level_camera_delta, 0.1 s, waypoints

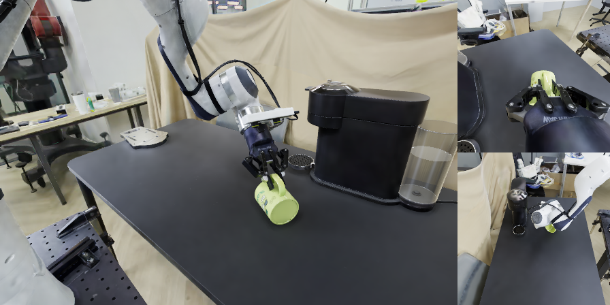R 102 376 548, 26 67 -70, -93 -2 -36, 25. Camera 472, -3 45 89, 100 6 0

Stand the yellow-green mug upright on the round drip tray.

R502500498499501498475
